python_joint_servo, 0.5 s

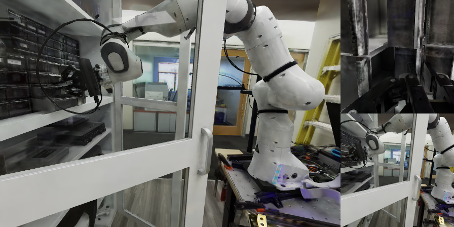R joints 6 31 -8 -86 141 164 -50, 859 -19 92, 95 14 -27, 27 2 96, 18. Camera 375 579 126, 4 -98 -20, -100 -6 5
arm.servo_j([0.112, 0.541, -0.145, -1.508, 2.462, 2.864, -0.864])
arm.gripper.move(0.018)

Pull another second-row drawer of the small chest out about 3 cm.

arm.servo_j([0.114, 0.549, -0.146, -1.497, 2.464, 2.868, -0.871])
arm.gripper.move(0.000)
